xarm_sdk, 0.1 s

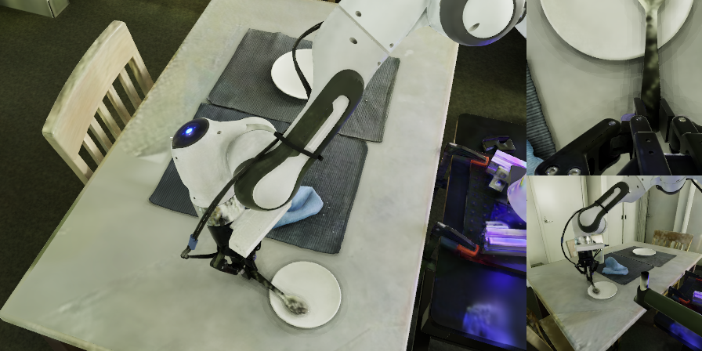R 540 343 21, -32 11 -94, 32 95 0, 17. Camera 344 826 977, 20 -59 -78, -95 -33 0
arm.set_servo_cartesian([539.8, 343.2, 21.1, 179.9, -19.5, 161.5])
arm.set_gripper_position(161)

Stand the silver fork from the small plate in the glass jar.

arm.set_servo_cartesian([542.0, 338.8, 64.9, 180.3, -17.0, 160.8])
arm.set_gripper_position(1)
